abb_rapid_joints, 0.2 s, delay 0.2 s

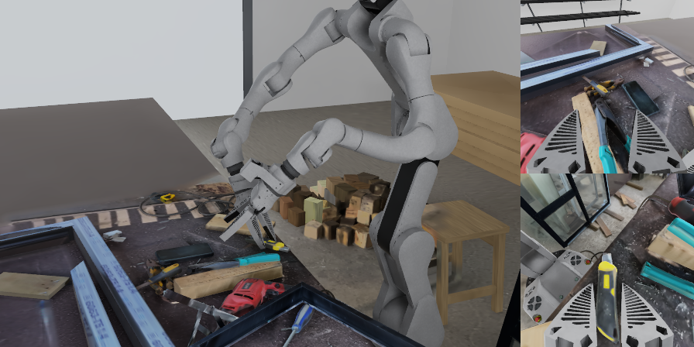R joints 3 -3 -87 -39 2 7 63, 404 123 21, -27 38 -88, 81 59 0, 51. L joints 53 28 -4 -114 -9 63 -28, 581 271 163, 66 -26 -71, -37 -93 1, 104. Camera 1011 1755 888, -32 -88 -34, -94 34 0
T_ROB_R: MoveAbsJ [3.4,-2.7,-86.9,-39.4,1.8,7.3,63.2], vmax, fine, tool0;
T_ROB_R: g_MoveTo 50.6;
T_ROB_L: MoveAbsJ [52.7,27.9,-3.8,-114.0,-9.2,62.6,-28.5], vmax, fine, tool0;
T_ROB_L: g_MoveTo 104.3;

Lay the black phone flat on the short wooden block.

T_ROB_R: MoveAbsJ [4.6,-7.1,-86.4,-47.4,2.5,3.5,64.5], vmax, fine, tool0;
T_ROB_R: g_MoveTo 52.4;
T_ROB_L: MoveAbsJ [52.6,27.6,-3.6,-114.1,-9.2,62.9,-28.2], vmax, fine, tool0;
T_ROB_L: g_MoveTo 105.9;
